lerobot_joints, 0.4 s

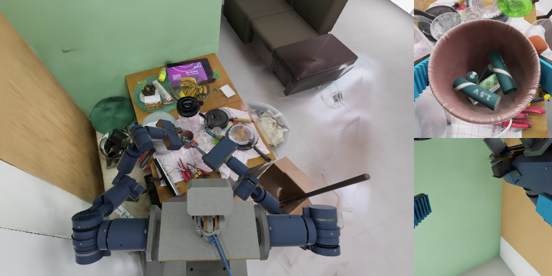R joints 112 -102 35 108 -11 -43 21, 428 19 380, 68 73 0, -73 68 2, 92. L joints -127 -96 125 -107 -33 95 8, 498 100 273, 30 -63 -71, -90 -44 1, 80. Camera -85 18 1288, 49 -3 -87, -2 -100 2
{"right_j1.pos": 112.2, "right_j2.pos": -102.1, "right_j3.pos": 35.0, "right_j4.pos": 108.4, "right_j5.pos": -11.1, "right_j6.pos": -43.1, "right_j7.pos": 21.0, "right_grip.pos": 100, "left_j1.pos": -126.6, "left_j2.pos": -96.3, "left_j3.pos": 125.4, "left_j4.pos": -107.5, "left_j5.pos": -33.4, "left_j6.pos": 94.9, "left_j7.pos": 7.7, "left_grip.pos": 87}

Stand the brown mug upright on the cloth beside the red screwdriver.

{"right_j1.pos": 111.9, "right_j2.pos": -101.8, "right_j3.pos": 34.7, "right_j4.pos": 109.8, "right_j5.pos": -11.3, "right_j6.pos": -44.8, "right_j7.pos": 20.8, "right_grip.pos": 100, "left_j1.pos": -123.2, "left_j2.pos": -96.1, "left_j3.pos": 126.6, "left_j4.pos": -108.2, "left_j5.pos": -30.1, "left_j6.pos": 92.7, "left_j7.pos": 7.7, "left_grip.pos": 43}
